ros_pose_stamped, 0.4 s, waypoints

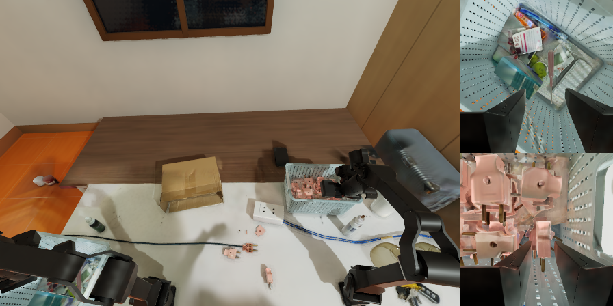R 314 -354 101, 27 -3 -96, -9 -100 1, 23. L 43 592 211, 2 20 -98, 45 -88 -17, 40. Camera -74 67 817, 66 1 -75, -2 -100 -3
right_pose: {position: {x: 0.3140, y: -0.3539, z: 0.1007}, orientation: {x: 0.990, y: -0.047, z: 0.135, w: 0.009}}
right_gripper: {position: 0.0225}
left_pose: {position: {x: 0.0428, y: 0.5920, z: 0.2110}, orientation: {x: -0.968, y: -0.228, z: -0.034, w: 0.097}}
left_gripper: {position: 0.0400}

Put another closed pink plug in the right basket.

right_pose: {position: {x: 0.2475, y: -0.2777, z: 0.2222}, orientation: {x: 0.968, y: -0.223, z: 0.108, w: -0.042}}
right_gripper: {position: 0.0304}
left_pose: {position: {x: 0.0429, y: 0.5921, z: 0.2109}, orientation: {x: -0.968, y: -0.227, z: -0.035, w: 0.097}}
left_gripper: {position: 0.0397}
